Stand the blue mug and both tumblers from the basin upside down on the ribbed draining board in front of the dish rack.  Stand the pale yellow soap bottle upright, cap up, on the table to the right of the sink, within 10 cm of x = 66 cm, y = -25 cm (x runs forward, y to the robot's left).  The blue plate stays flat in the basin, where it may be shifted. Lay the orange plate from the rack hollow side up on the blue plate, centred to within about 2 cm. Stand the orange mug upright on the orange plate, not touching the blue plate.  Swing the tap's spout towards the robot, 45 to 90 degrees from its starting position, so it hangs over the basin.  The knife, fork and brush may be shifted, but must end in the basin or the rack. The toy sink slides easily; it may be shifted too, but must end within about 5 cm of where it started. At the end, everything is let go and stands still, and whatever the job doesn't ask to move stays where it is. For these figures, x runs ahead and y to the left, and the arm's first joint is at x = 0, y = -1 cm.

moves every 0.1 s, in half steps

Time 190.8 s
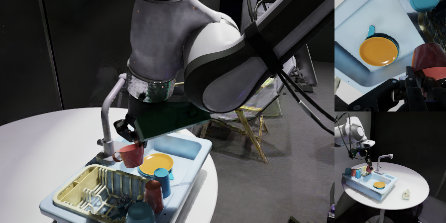C526 R485585380482592535412501452005e594469326

R546532563521502521494
R544544564521502521494
R539548564520502520494
R533552563520502520494
R519542546513502515494
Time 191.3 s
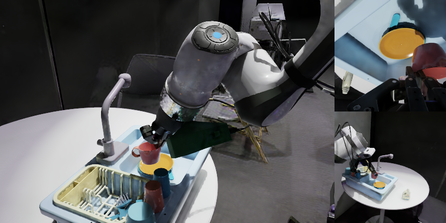C526 R495593392471583548412497453005e595469328

R508542541512502512494
R501538538511502509494
R495534540513502510494
R490532542513502510494
R485526539511502509494
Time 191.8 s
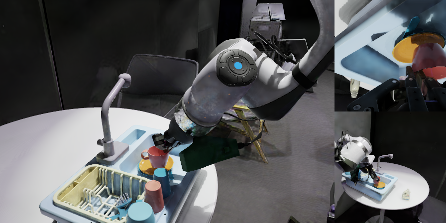C526 R499599398467577554411495454005e591472328

R479520532508500506494
R479516528506500505494
R478514525506500505494
R481514527508500506494
R481516527509500504494
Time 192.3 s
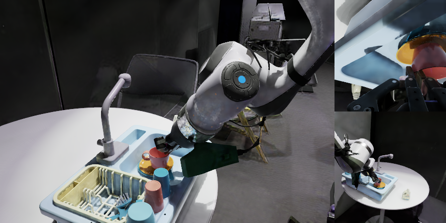C526 R500602400465575556411493455005e587474328

R482516529511500505494
R482512529509500504494
R481508527510500502494
R480504524508500501494
R479500521508500501494
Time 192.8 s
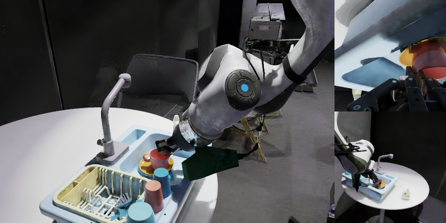C526 R500604401464573558411492455005e586475328

R479500521506500501494
R480500520506500501494
R484502517
R488504512
R493504506
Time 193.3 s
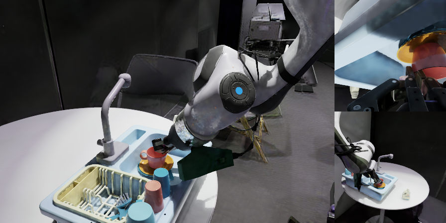C526 R497604403464572560411493454005e584476328

R498502504
hold
R504496502
R504496500
R503496497
